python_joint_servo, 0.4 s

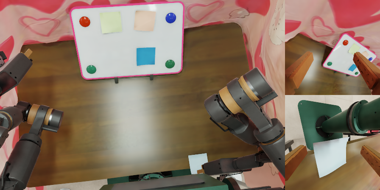R joints 10 121 64 138 -69 -70 -104, 66 -215 47, -17 48 -86, 9 88 48, 72. L joints -143 -99 111 -139 -6 143 -58, 480 346 372, 73 -19 -65, 21 -84 49, 53. Camera 199 24 1132, 17 -2 -98, -11 -99 0
right.servo_j([0.177, 2.115, 1.119, 2.405, -1.202, -1.221, -1.821])
right.gripper.move(0.072)
left.servo_j([-2.502, -1.727, 1.941, -2.433, -0.113, 2.494, -1.005])
left.gripper.move(0.053)

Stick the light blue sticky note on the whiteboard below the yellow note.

right.servo_j([0.152, 2.119, 1.100, 2.414, -1.177, -1.240, -1.943])
left.gripper.move(0.052)
